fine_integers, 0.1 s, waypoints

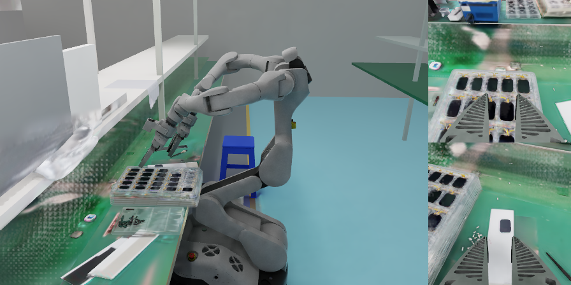R 324 -31 91, 46 20 -87, 40 -92 0, 49. L 382 220 132, 57 8 -82, 15 -99 0, 56. Base. Camera -231 1789 833, 16 -93 -34, -99 -17 0
32351,-3088,9107,-28776,-6011,-7684,4897,38170,21999,13236,-29452,-2199,-9339,5564,0,0,0

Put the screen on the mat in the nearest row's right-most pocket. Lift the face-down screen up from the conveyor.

32308,-3100,9074,-28763,-6168,-7563,4917,38068,22040,13203,-29474,-2135,-9158,5489,1935,293,-115
